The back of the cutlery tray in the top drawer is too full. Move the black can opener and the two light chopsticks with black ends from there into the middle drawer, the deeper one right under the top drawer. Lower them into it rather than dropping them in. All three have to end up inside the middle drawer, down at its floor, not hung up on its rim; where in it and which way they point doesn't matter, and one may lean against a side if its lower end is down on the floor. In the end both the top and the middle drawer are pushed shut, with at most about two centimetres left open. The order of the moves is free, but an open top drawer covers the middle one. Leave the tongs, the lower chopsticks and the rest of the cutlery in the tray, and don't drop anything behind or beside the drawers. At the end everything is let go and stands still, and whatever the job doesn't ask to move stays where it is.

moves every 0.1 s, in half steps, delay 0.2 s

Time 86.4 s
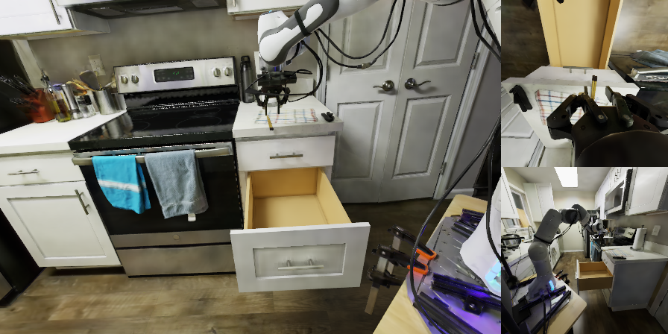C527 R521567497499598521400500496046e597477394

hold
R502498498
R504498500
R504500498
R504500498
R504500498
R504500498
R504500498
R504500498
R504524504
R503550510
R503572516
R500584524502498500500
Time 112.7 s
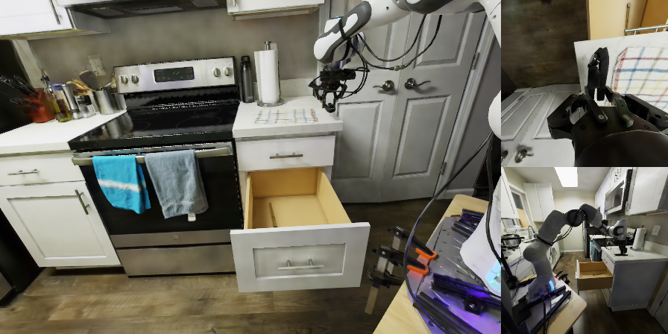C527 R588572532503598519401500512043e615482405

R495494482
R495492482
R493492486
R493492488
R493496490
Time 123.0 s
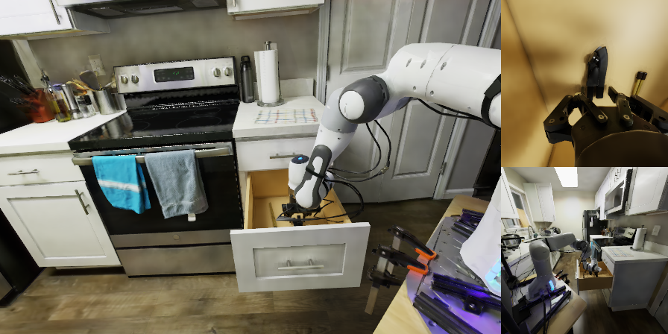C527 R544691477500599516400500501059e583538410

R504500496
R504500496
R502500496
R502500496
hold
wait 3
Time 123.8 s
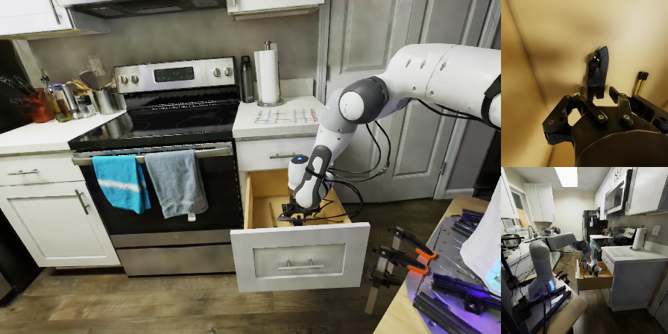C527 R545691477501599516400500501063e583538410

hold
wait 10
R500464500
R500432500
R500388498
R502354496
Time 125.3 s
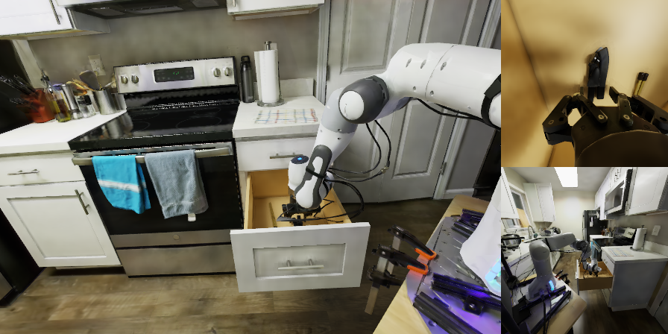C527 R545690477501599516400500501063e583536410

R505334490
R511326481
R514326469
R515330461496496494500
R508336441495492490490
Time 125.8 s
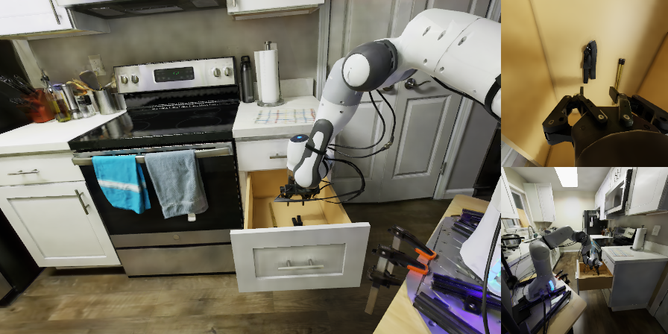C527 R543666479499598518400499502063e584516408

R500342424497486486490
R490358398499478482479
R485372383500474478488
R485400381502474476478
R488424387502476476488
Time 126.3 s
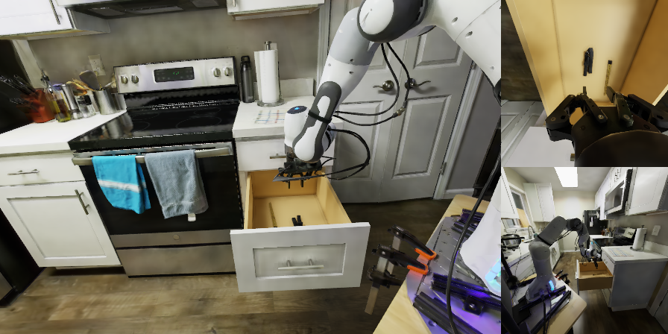C527 R541639471503598519400504495046e585491398

R496450418503482482489
R496462426503482484485
R497468428505480482487
R494468422504478480489
R487468413504476480490
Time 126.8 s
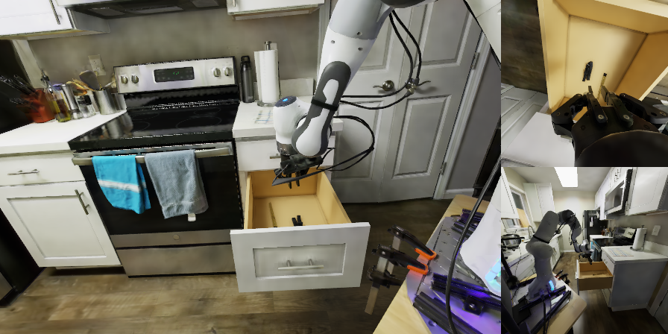C527 R537627452511597522403516481022e582478383

R485468409504476480491
R487468409506476479491
R493474434505482484500
R495478434505480484495
R497480432507478481495
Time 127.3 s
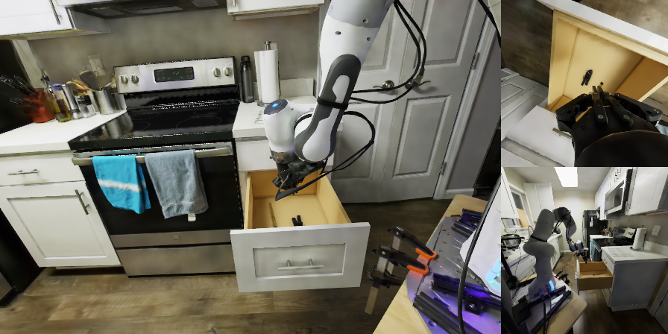C527 R535624435519594527409527468007e580473372

R496482422506476479495
R495484438505482484500
R495486434505482484500
R495488432507480483500
R496490420507476481499
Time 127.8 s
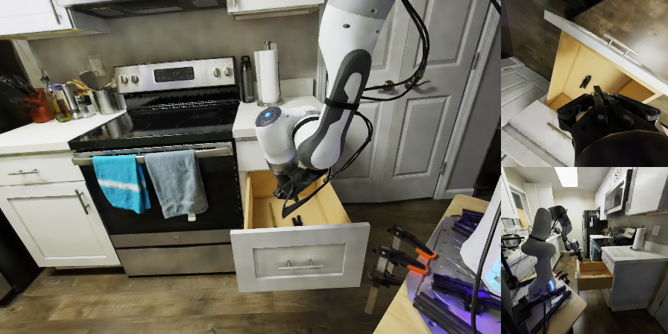C527 R534622421525591532417537458001e579470364

R495490434505480484499
R493492428505480484499
R492494426505478482499
R494496416507476481499
R493496432505480486499
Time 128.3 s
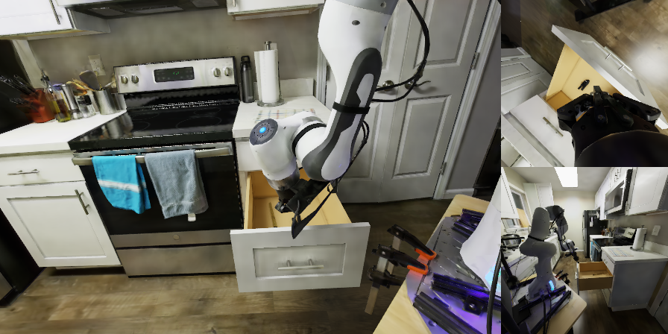C527 R534622408529588538427546449001e578469358

R491510434505480484499
R491522436507478481499
R491536430506474479499
R490566445506476479499
R489588463507478481499
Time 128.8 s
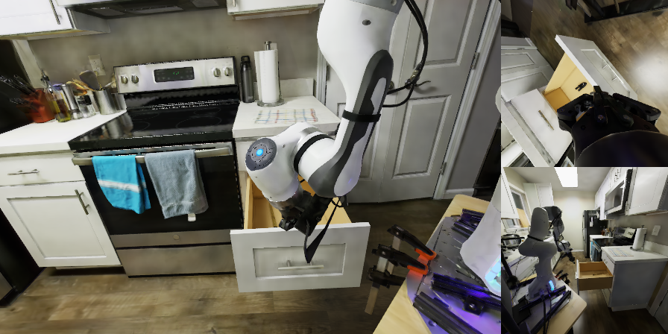C527 R535623395532584544438554443001e577469352

R485604485505482484499
R480586499505488488499
R475590510503490490499
R469596516501490492499
R469606520502490494499
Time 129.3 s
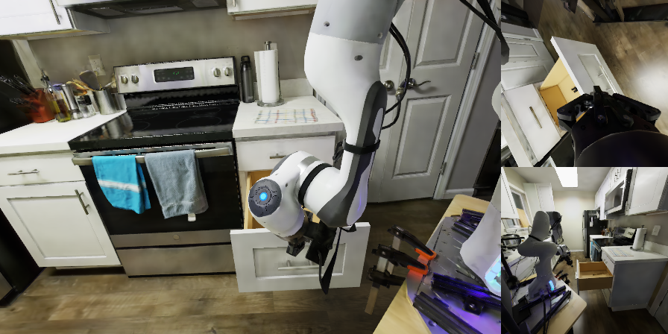C527 R537635388535579551452562437001e567478349

R471590516500492496499
R472588524500494498499
R472582530
R472576532
R474568530500496500499
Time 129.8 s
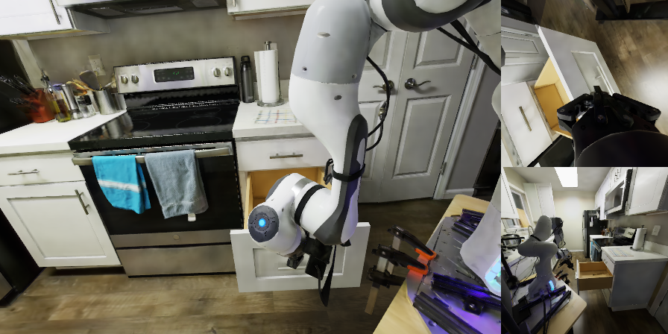C527 R537648390536576554457565437001e559489349

R476560528
R476552526
R476546522
R475542520
R477538518
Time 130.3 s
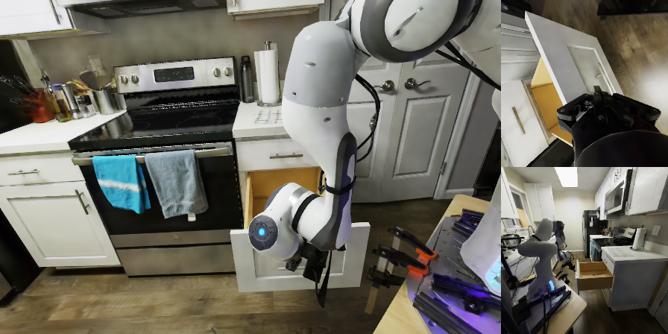C527 R536655396536575555459566437001e555497350

R477538518
R479538518
R479536516
R481532511
R481528507
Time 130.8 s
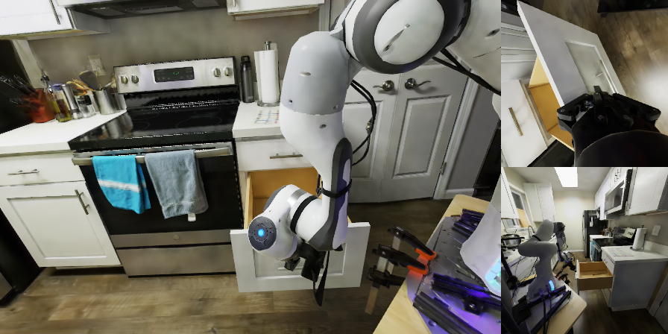C527 R536658399536575555458566437001e554500352

R480526503
R480524501
R480522501
R484520501
R490516501
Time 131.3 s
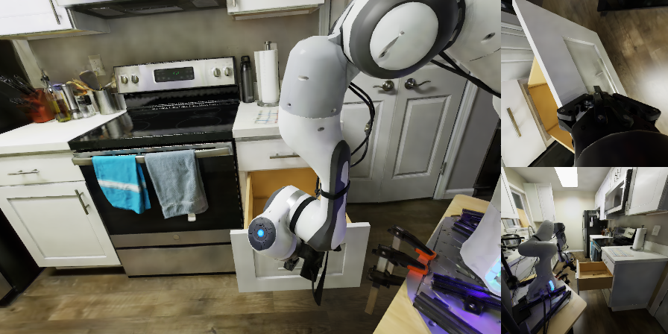C527 R536660400535575555458566437001e553501352

R496510500
R498504498
R500498496
R500496496
R502494496
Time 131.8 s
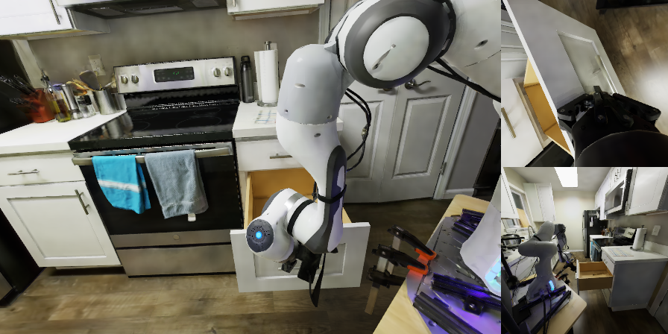C527 R534663400535576555458565436001e552504353

R502494498
R502494498
R502494500
R502494500
R502494500
R502494500
R503496514
R504496526
R505498540
R502500548
R501500564
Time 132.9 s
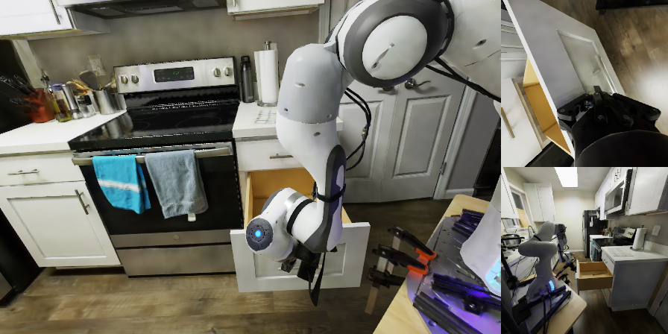C527 R534663401535577554459564436001e552504354

R500502582
R502502604
R501502624506494498499
R501502622508494497499
R502502628510492497499
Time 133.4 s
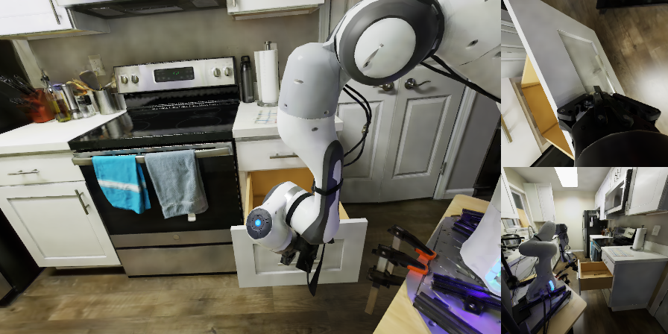C527 R534663408535578552458563434001e553504359

R500504630510492497499
R498508629510490497499
R496510603508492497499
R496510603508490497499
R494512605508490497499
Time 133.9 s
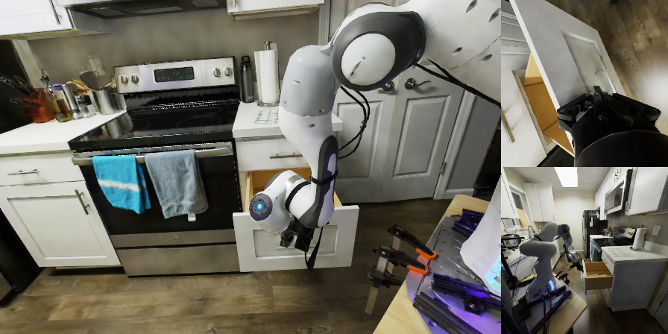C527 R535661426534576555461565435001e554506365

R492512611508490499499
R493512595508490499499
R492512603508490499499
R492512609508490497499
R493512617508490497499
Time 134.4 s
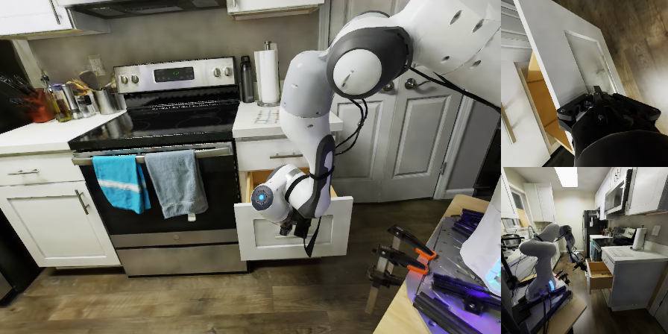C527 R535661441533574558464567435001e555509370

R492512601508490499499
R492512607508490499499
R492512611508488499499
R493512617510488497499
R491512599508488497499
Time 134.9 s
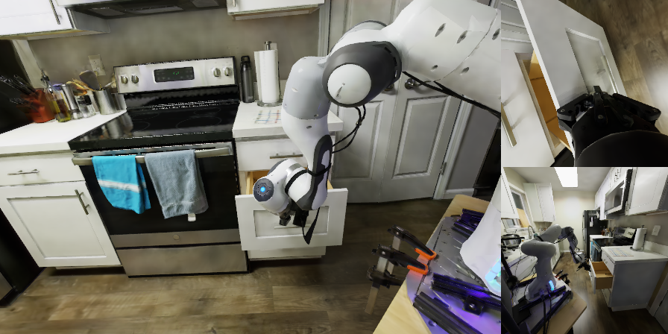C527 R535661455532573560467568435001e556514376

R492512605508488497499
R492512609508488497499
R491512617508488497499
R489512599508490499499
R490512605510488499499
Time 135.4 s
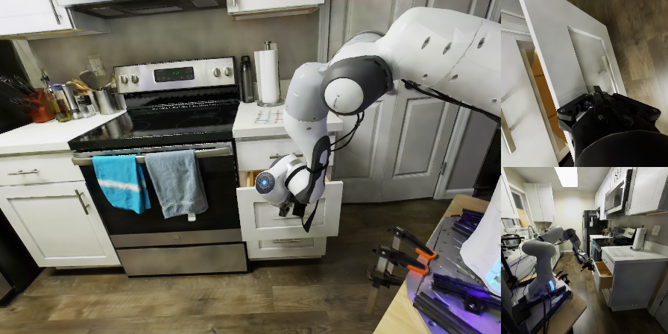C527 R536661470531571563470570435001e558519382

R490512609510488499499
R489512615510486497499
R489512595508488497499
R489512599508488499499
R489514597506490500499
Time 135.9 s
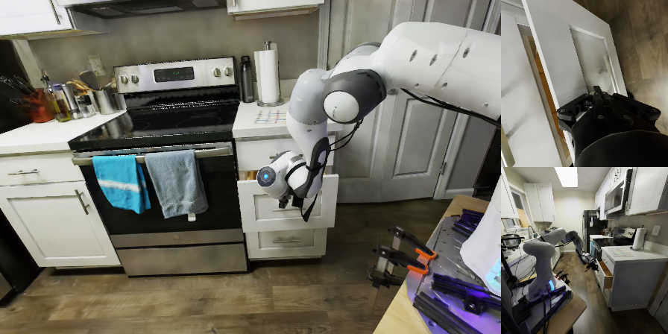C527 R536661484529569566473572436001e561524388

R486514581506490500499
R486514577506492500499
R485514567504494500499
R484514557
R483514547
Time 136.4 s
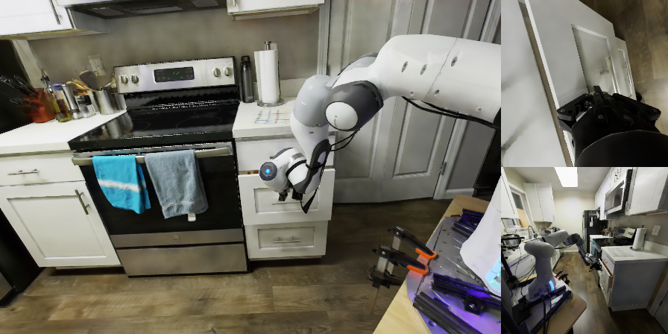C527 R536661498528568568476574437001e565530394

R485514541
R485514535
R484514531
R484514527
R484514525
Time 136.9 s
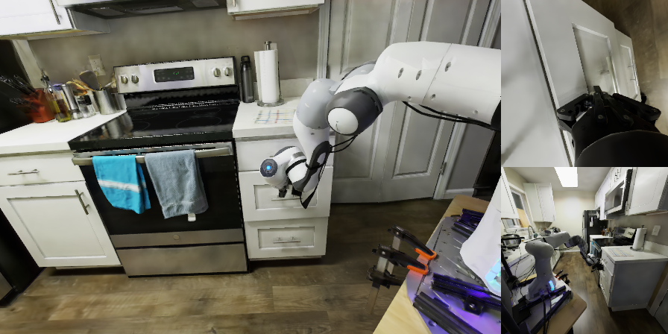C527 R537661506527567569477574437001e568534397

R484514525
R484514523
R483514517
R483514513
R485514509
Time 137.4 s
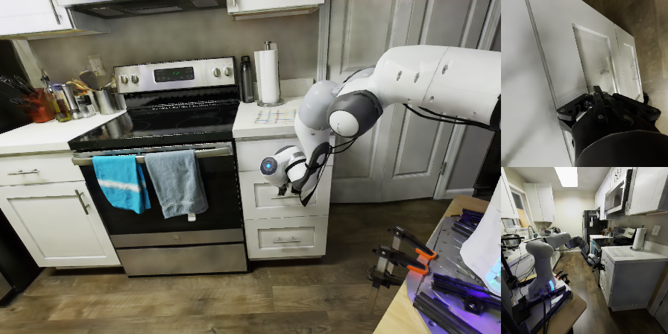C527 R537661510527567569477574437001e570537399

R485514509
R485514509
R487512509
R487510509
R489508509
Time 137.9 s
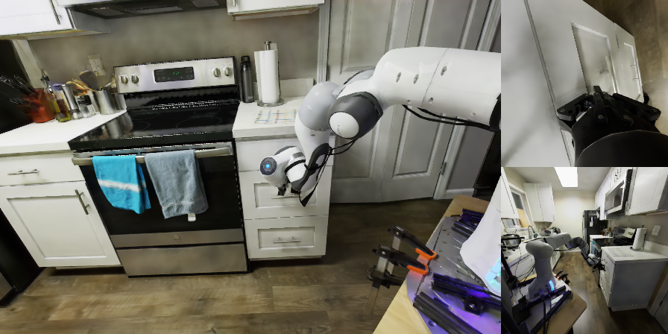C527 R536662510527567569477574437001e570538399

R491504509
R493502509
R495498508
R495498508
R497496508
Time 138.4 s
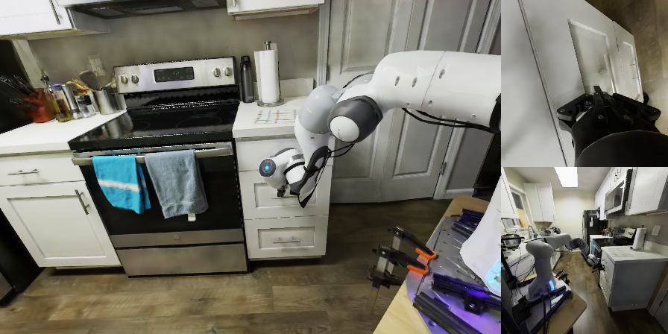C527 R535663510527567569477574437001e570540399

R497496508
R497496508
R497496508
R497496508
R497496508
R497496508
R491478481
R482460451
R473436414502500500514
R471414376502500500508
R475396351500502500540
R497412374500502500540
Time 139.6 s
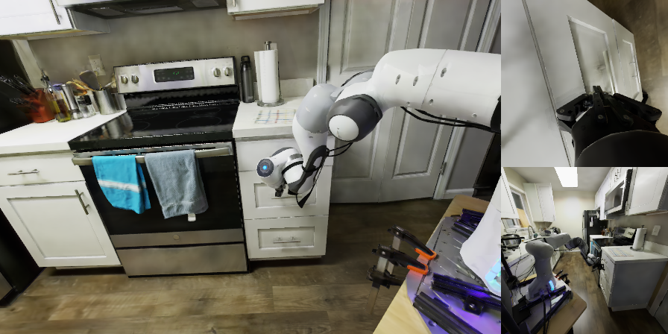C527 R531661507526567570477574437008e568537397

R509406373498504498540
R519408380498504498540
R521408378498506498540
R523428400498504498540
R526450422498504500540
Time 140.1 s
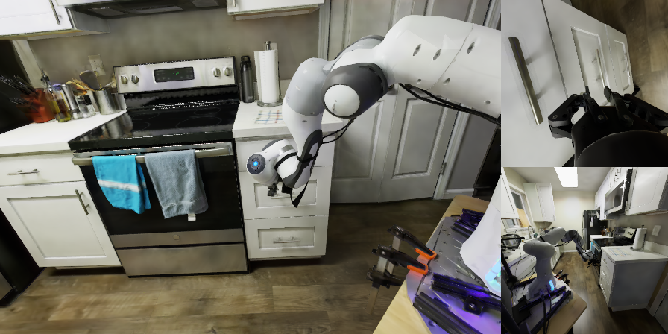C527 R524647491525566570477575437044e561520387

R532470441498504500531
R533484457500504500522
R529488464500502500512
R524490466
R522490466
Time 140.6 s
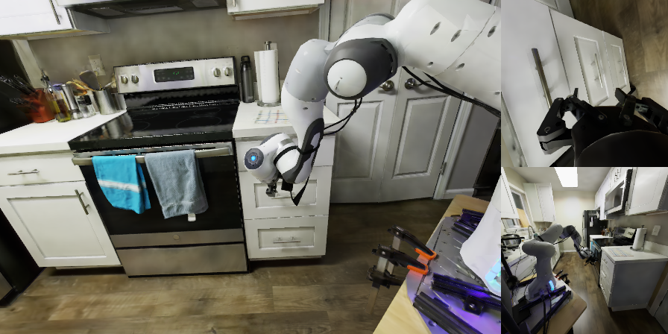C527 R524640484526567570477574437085e560511382

R524498470
R526506476
R525512486
R518514495
R506510502
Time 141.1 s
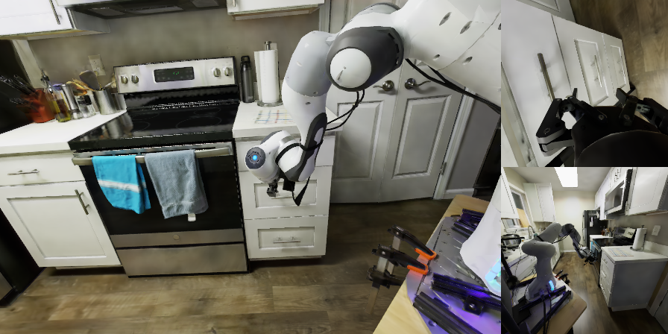C527 R525638480526566570476575438089e560506380

R498506504
R492504505
R492504505
R492504505
R494504506
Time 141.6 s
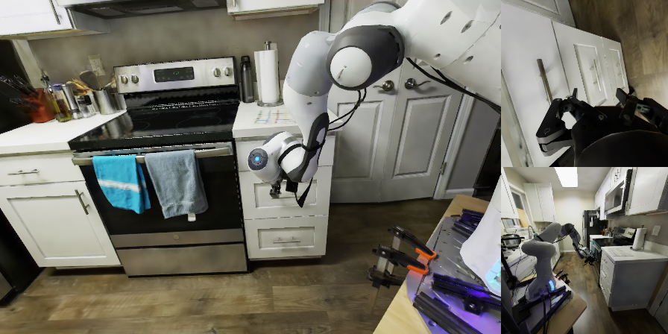C527 R528639479527567570477575438089e560506379

R494504506
R494502506
R494504506
R496504504
R498506504
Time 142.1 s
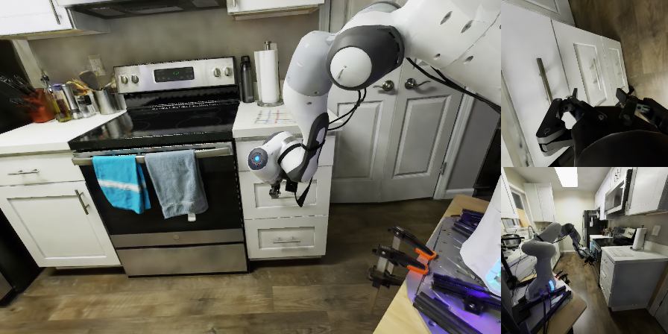C527 R527638479526567570476574437089e560506379

R500506502
R500506502
R500504500
hold
hold
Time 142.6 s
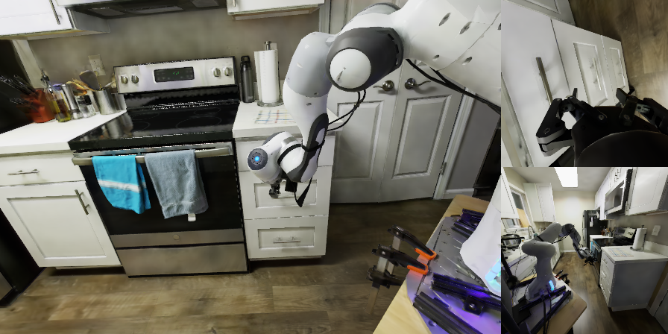C527 R527639480526567570476575438089e560507380

hold
hold
hold
hold
hold
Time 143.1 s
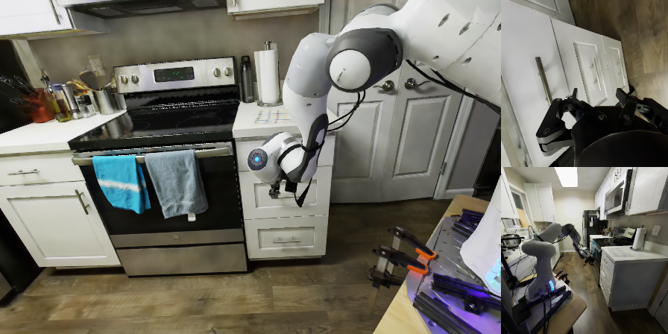C527 R527639480526567570476575438089e560507380

hold
hold
hold
hold
hold
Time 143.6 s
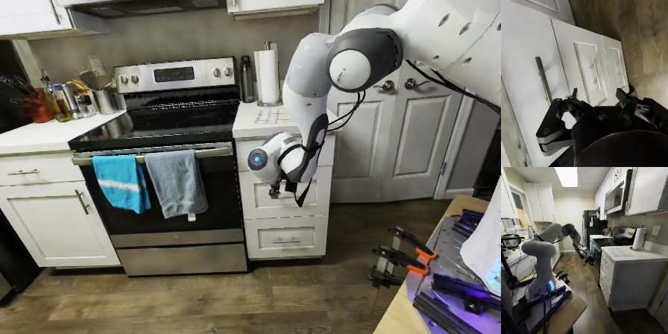C527 R527639480526567570477575438089e560507380

hold
hold
hold
hold
hold
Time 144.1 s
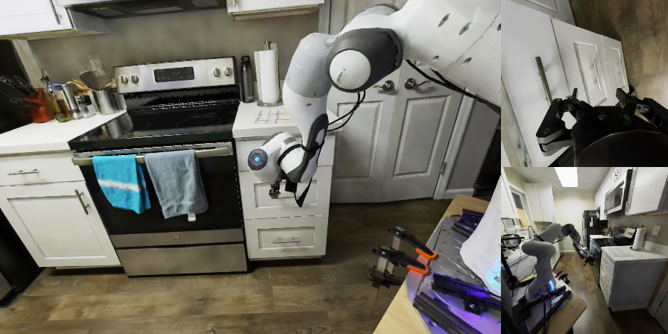C527 R527639480526567570477575438089e560507380

done
